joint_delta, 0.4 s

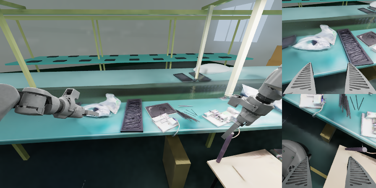R joints 5 -83 -49 -101 22 -73 67, 498 -472 164, 20 12 -97, 53 -85 0, 119. L joints 38 56 -10 -117 -100 74 41, 605 339 223, 71 -10 -69, -14 -99 0, 109. Base. Camera 38 24 643, 89 -1 -45, -2 -100 -1

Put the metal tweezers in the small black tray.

L500500500500500500500499 B517508501
